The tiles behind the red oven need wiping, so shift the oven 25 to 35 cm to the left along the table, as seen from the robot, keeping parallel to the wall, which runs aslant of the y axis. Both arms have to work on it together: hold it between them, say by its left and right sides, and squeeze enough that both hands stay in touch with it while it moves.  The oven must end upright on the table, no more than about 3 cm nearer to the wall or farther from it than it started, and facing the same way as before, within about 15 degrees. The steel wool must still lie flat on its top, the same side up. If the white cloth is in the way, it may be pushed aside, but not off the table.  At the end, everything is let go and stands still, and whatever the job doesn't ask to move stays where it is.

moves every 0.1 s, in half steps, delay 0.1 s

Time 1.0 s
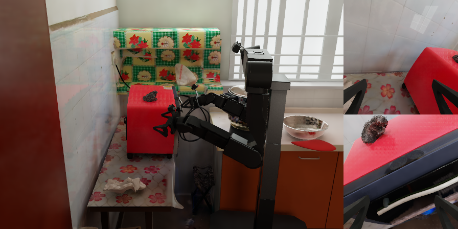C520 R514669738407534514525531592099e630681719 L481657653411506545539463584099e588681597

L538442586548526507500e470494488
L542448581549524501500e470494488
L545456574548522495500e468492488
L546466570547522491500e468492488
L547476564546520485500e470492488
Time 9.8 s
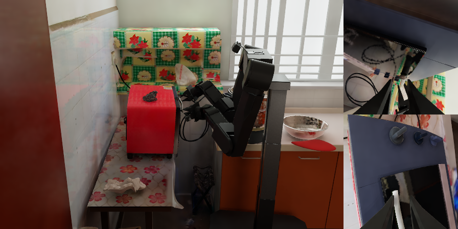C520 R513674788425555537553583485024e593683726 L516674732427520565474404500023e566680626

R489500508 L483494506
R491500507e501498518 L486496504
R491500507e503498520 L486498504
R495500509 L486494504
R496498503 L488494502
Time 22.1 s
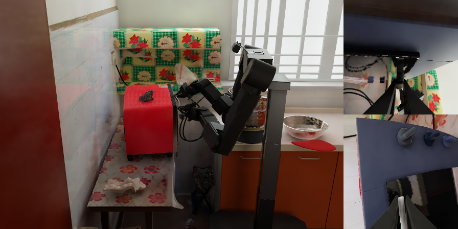C520 R504668787422548540548587490011e593681735 L508669731424500565497400497010e550673622

R425400428504472530490 L583450547518520499490
R427402425504474530490 L583452545518520499490
R427402425504474530490 L583452545516520500490
R427402423504474530490 L585452543516520500490
R428402421504474530490 L584452539516520500490
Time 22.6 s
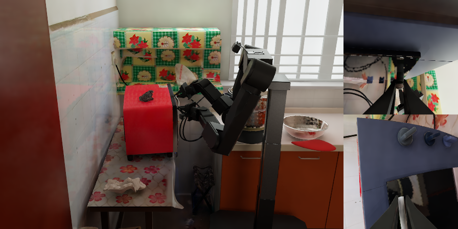C520 R503668787422548540548587490011e593681735 L508668731424500565497400496010e550673622

R426402421504474530490 L584452541516520500490
R426402421504474530490 L584452541516520500490
R426402421504474530490 L584452541516520500490
R426402421504474530490 L584452541516520500490
R428402421504474530490 L584452541516520500490
R428402421504474530490 L584452541516520500490
R426402421504474530490 L584452539516520500490
R428402421504474530490e457492498 L584452541516520500490
R428402421504474530490e457492498 L584452539516520500490
R428402421506472527490 L584452541516520500490
R428402421506470527490 L584452541516520500490
R428402421506470527490 L584452541516520500490
R428402421506472529490 L584452541516520500490
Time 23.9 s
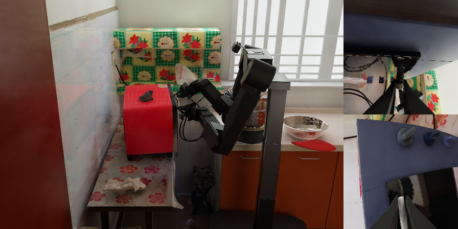C520 R503668787422548540548587489011e593681735 L508668731424500565497400496010e550673622

R500500500500500500490 L500500500500500500490
hold
R493494505 L506496513
R488484504 L506496513
R486484500501496506490 L506490513e502500512
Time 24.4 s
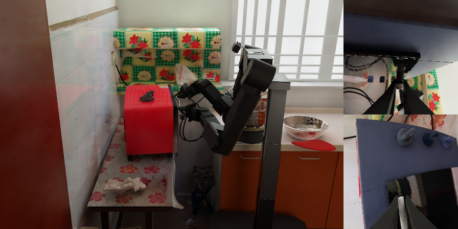C520 R504669787422548540548587489011e594681735 L509669731424500565497400497010e550673622

R486484500501496506490 L506490513
R486484500 L506490513
R486482500 L504490514
R484482500 L504490514
R474468489501494510490 L515482518506504501490
R463454479502490514490 L525474523508506501490
R453440468503486518490 L534468528510508501490
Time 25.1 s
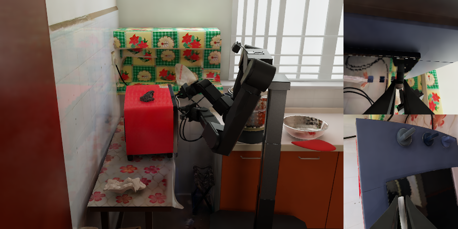C520 R504669787422548540548587489011e594681735 L509669731424500565497400497010e550673622

R444428461505482522490 L541462531512510500490
R439418456505480523490 L547458532514512500490
R432410449506478525490 L554452537516512502490
R429406443506476527490 L558448538516514502490
R427400438506476529490 L562446540516516502490
R429402437506476529490 L566446539516516502490
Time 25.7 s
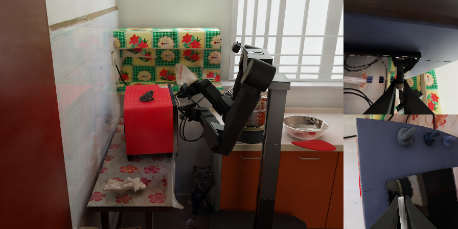C520 R504668787421548540548587489011e594681736 L509669731424499565497400496010e550673622

R428400435506476529490 L568446541516516502490
R430402433506476529490 L568448539516516502490
R430402433506476529490 L568448537516516500490
R429402429506476529490 L568448535516516500490
R431402427506476527490 L569448531516516500490
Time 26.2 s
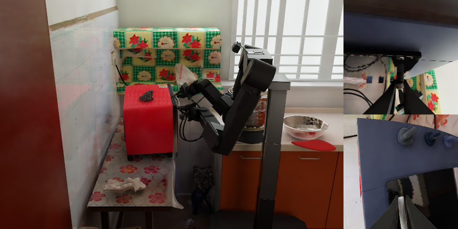C520 R503668787421547540547588490011e594681736 L508669731424499565498400495010e550673622

R431402425504476528490 L569448529516516502490e504502512
R430402421504476530490 L568450527516516500490e503502508
R430402419506476529490 L568450523514518502490
R432402419504474530490 L568450523514518502490
R432404417504474528490 L570450523516518502490
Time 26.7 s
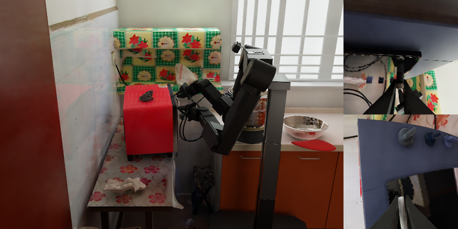C520 R503668787421547540547588490011e594681735 L508668731424499565497400495010e549673622

R432404417504474528490 L570452521516518502490
R432404417504474528490 L570452521514516502490
R432406417506474527490 L570454521514516502490
R433406414506474527490 L569454519514516502490
R433406412504474528490 L569454517514516500490
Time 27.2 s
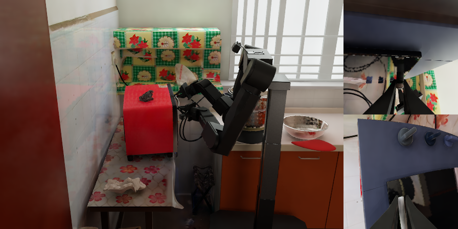C520 R503668786421546540547588490011e594682735 L508668730424499565497400495010e549672621

R433406412504474528490 L569454515514516500490
R433408412506474527490 L569456517514518500490
R433410412506474527490 L569458517514518500490
R435410412504474528490 L569458515514516500490
R433410410504474526490e463494495 L567458515514516500490
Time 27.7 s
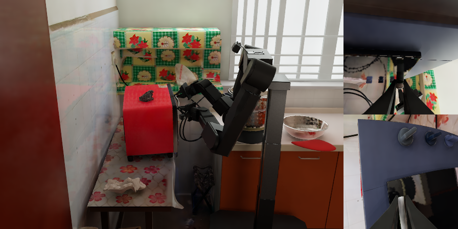C520 R503667784421546540546588490011e594682733 L508668729424499565498400495010e549672619

R433412410504474526490e463494497 L567458515514516500490
R433412410506472525490 L569460515514516500490e524512499
R435412410506472525490 L568460513514516500490e524514499
R435414408504472526490 L568462513516514500490
R435416408504472526490 L568464511516514498490
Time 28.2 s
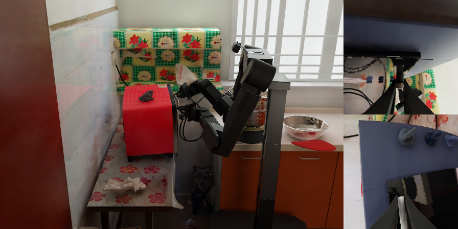C520 R503666783421546541546588490011e594682733 L508667727425498566499400495010e549672618

R437416408504472526490 L568466511514514498490
R436416406504472526490 L568466511514514498490
R436418406502472526490 L568466509514514498490
R436418406502474526490 L568468511514514496490
R436418406502474526490 L568468509514514496490
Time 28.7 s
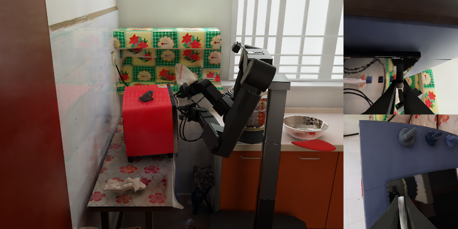C520 R503666782421545541546588490011e594682733 L508667726425497566499400495010e549672616

R436420406502472526490e467496493 L568468509514514496490
R436420406502472526490e469494494 L568468509514514498490
R437420408503472524490 L568468509514514498490
R437420408503472524490 L568470509514514498490e534518497
R436420406502470526490 L568470509514514496490e536518497
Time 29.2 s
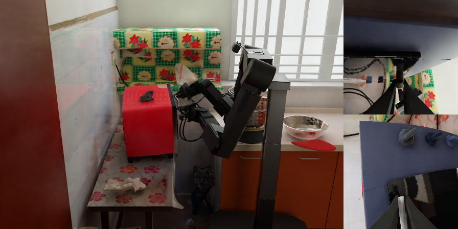C520 R503666780421545542545589490011e594682732 L508666724426497567499400495010e549672614

R436422406502470526490 L568470509514512496490
R436422406502472526490 L566470509514512496490
R436420404502472526490 L566470507514512498490
R436420404499472524490 L565470505514512498490
R436420404499472524490 L563470505514512498490
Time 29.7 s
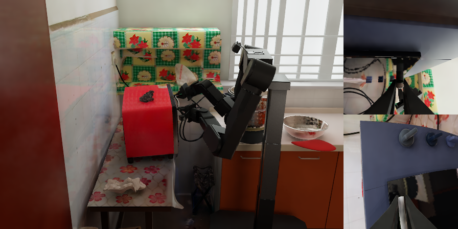C520 R503666778421545542545589490011e595682732 L508666723425497567499400495010e551673613

R436420404502472526490 L564472507514514496490
R434420404502472526490e465496493 L563472505514514496490
R436422404500472526490e467494495 L563472505514512498490
R436422404499470524490 L563472505512512498490
R436422404501470524490 L564472507512512496490
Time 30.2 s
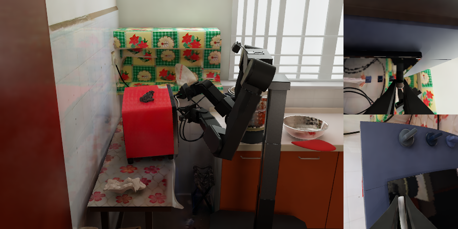C520 R503666777421545543545589490011e596682732 L508666721426497567499400494010e551673611

R436422404502470526490 L563472505512512498490
R436422404500472526490 L563474505514512498490
R436424404499472524490 L563474505512512496490
R436424404499472524490 L563474505512512496490
R448444420499476518490 L551484503510510497490
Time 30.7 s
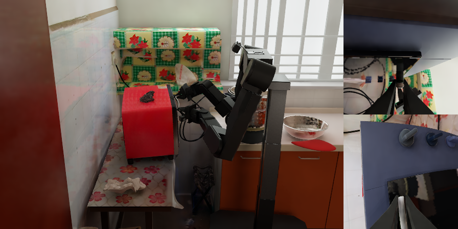C520 R503666775421545543545589490011e596682731 L508666719426497567499400494010e551673610

R461462435498482514490 L540494500508508497490
R468472446497484510490 L534500499504506497490e529514494
R466472444497484510490e488498498 L532498500506504497490e528514496
R469476452497486510490 L524498497503502495490
R470480456497486508490 L516498496504500497490
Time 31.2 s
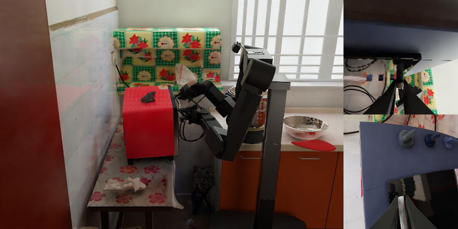C520 R505667775423546544546588490011e597683731 L510667719427498568498400495010e553674609

R472484459497486506490 L509498493504498497490
R475486463497488506490 L507502493
R477488467497488506490 L505502491502498498490
R479490469497490505490 L503504492
R482492472497490505490 L499502490500496500490
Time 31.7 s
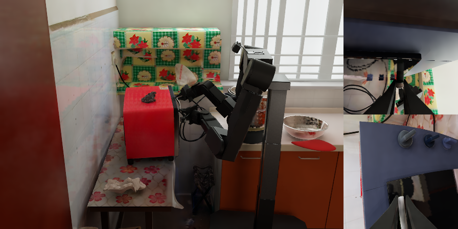C520 R505668775423546544547588490011e598683731 L510668719427498568498400495010e553674609

R482496474496492503490 L494504489
R484498476496492503490 L492506489
R483496476496492503490 L492506489
R481494476497492505490 L494502489
R481494476497492505490 L494502489
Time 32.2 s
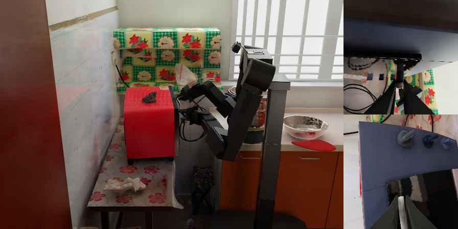C520 R506668775424547544548587489011e598683731 L511669719427499568497400496010e554674609

R480494474497492505490e495498505 L492502489
R480492474497492505490e495498505 L492502489
R479492477497490505490 L492500489
R479490477499490504490 L490500489
R479490477499490504490 L490500489
R478490475499490504490 L490500489
R478490475497490505490 L490500489
R478490475497490505490 L490500489
R479490477499490504490 L490500489
R478490475499490504490 L490500489
R471472478499490510490 L507488505504500499490
R463454479500490514490 L521476521508506501490
R453444470501486518490 L525472523508508501490
R444430459501482522490 L532468524510508501490
R438422450502480526490 L534462526512510502490
R431414443502478528490 L540458527514510502490
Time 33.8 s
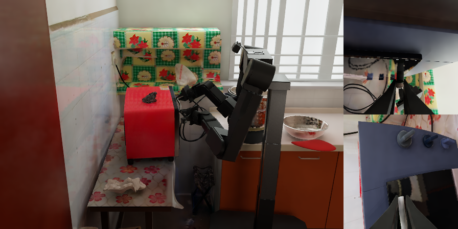C520 R506668775424547544547587489011e599683732 L511669719427499568497400495010e554675609

R431412439502476528490 L544456528514512502490
R428406435502474530490 L549454530514512502490
R428406433502474530490 L551456531514514502490
R428406431502474530490 L553456531514514502490
R429408429502476530490 L553456529512514502490
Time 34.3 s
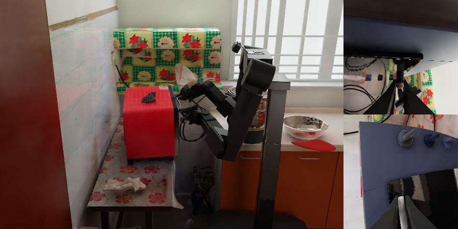C520 R505667775423546543546588489011e598683732 L510668719427497568498400493010e554674609

R431410429502476530490 L554458527512514500490
R433412425502476528490 L554458525512514500490
R433412423500476528490e455494498 L555458520512514500490
R434412418500476528490 L555460519512514500490
R434412416502474528490 L555460515512514500490
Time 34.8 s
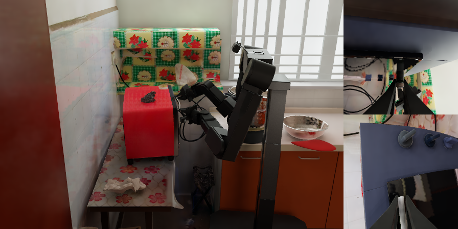C520 R505667775423545544545589489011e598683732 L510667719427497568498400494010e554674609

R433414412502474528490 L554460513512514500490
R435414410500474526490 L554460509512514502490
R435416408500474526490 L556462508512514502490
R435414408500474528490 L555464506512514500490
R437416408500474528490 L556464508512514500490
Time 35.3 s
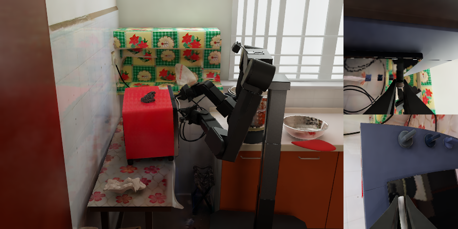C520 R504667774423545545545589489011e598683732 L509667718427497568498400493010e554674608

R437416408500474528490 L553464507512512500490
R437418408500474526490 L553466507512512500490
R437418408500474526490e461496493 L555466506512514500490
R437418408500474526490e461496493 L555468506512514498490
R437420408500472526490 L555468506512512498490e523510495
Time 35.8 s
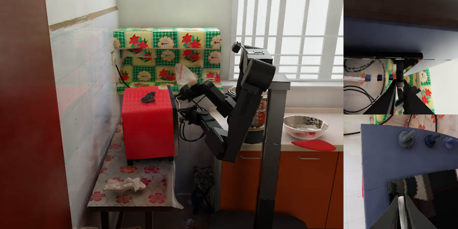C520 R504666772423545546545589489011e598683731 L509667716427496568499400493010e554674606

R439420408500472526490 L555468506512512498490e525510494
R500500500500500500490 L500500500500500500490
R500500500500500500490 L500500500500500500490
R497496505 L508504503
R495492505 L508502503
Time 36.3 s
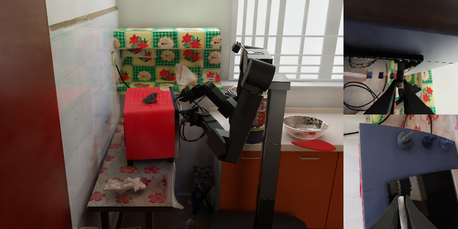C520 R507669771425547546548587488011e600683731 L512669715429499570496400494010e556675605

R490488503 L504498501
R490486501 L502496502
R490486501 L502496502
R479474491499494510490 L511488507504502501490
R467460480500490514490 L519480509506506501490
R460448471501488518490 L526474513508506501490
R453436464501484522490 L532466514510508503490
R446428457501482524490 L537462517512510502490
R440422450502480526490 L539454517514510502490
R438416446502478528490 L543452518514510502490
R433412441500478530490 L545448520517512504490
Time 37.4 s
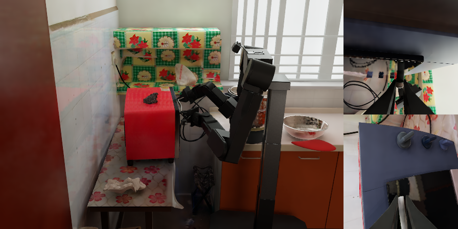C520 R507669771425547546548587488011e601683731 L512670716429499570496400494010e556675604

R433410441500478530490 L547446522517512504490
R435410438500476530490 L549448521514512502490
R437412438500478528490 L551450519514512502490
R437412436500478528490 L551450517514512502490
R436412434500476528490e456494504 L551450515514512502490
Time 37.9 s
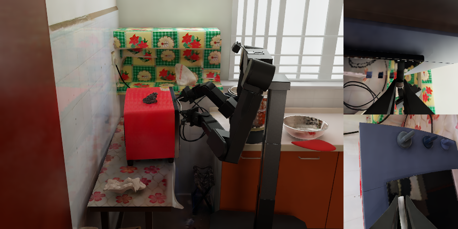C520 R507669771424547546547588489011e601683731 L512669715429498570496400494010e556675604

R436412430500476528490e458494504 L550450513514512502490
R437414428502476528490 L550452511514512502490
R437414426502476528490 L549452507514512502490
R439416424500476528490 L551452507514512502490
R439416424500476528490 L551452507514512502490e520508495
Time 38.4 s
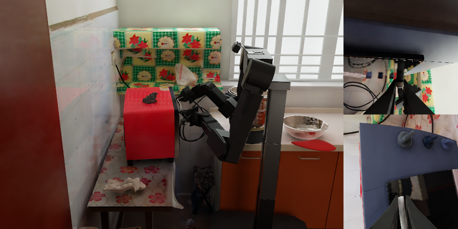C520 R506668771424546546547588489011e601683732 L511669715429498570496400494010e556675604

R441418422500476526490 L551454505514512502490
R440418420500476526490 L553456503514510502490
R440420420500476526490 L553458503514510500490
R442420419498476527490 L553458503514512500490
R442422419498476527490 L553460501514512500490
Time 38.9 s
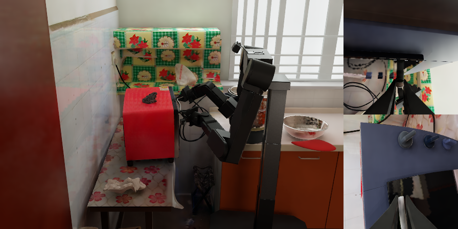C520 R506668769424546546546588490011e600683732 L511668714429498570497400494010e556675603

R442422419498476527490e463496495 L553460503514510500490
R442424421500476526490e463496497 L555460502514510500490
R444424421500476526490 L555462502514510500490
R446428421499476524490 L555464502514512500490
R446428421499476524490 L557466502514512498490
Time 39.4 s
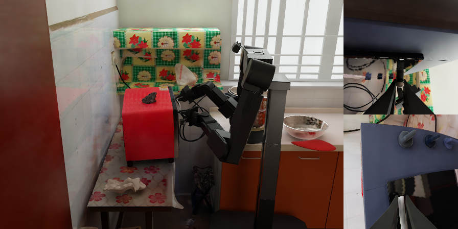C520 R505667768423545546545589489011e600683731 L510667712429497570498400493010e556674601

R446430419497476525490 L557466502512512498490
R448430420497476525490 L557466502512510498490
R448430420497476525490e467496495 L557468502512510498490
R448432420497476525490 L557468502514512498490
R448432418499476524490 L557468502514512498490
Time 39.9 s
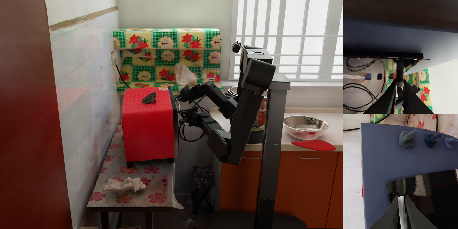C520 R505666766423544546545589490011e600683731 L510667710429496570498400493010e556674600

R448432420499476522490 L557468502512510498490
R448432418497476523490 L557470500512510498490
R448432418497476523490 L555470500512510498490
R448432418497476525490 L555470500512510498490
R448432418497476525490 L555470500512510498490e531510490
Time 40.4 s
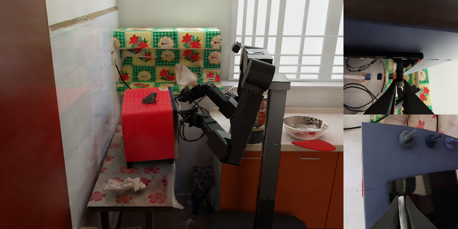C520 R505666765423544546545589490011e601683731 L510667709429496570498400493010e557674598

R448434418495476523490e467498495 L555470500512510498490e533510489
R448434418495476523490e465496497 L554472498512510498490
R448434418497474525490 L555472500512510498490
R448434418497474525490 L555472500512510498490
R448436418497474523490 L555472500512510498490
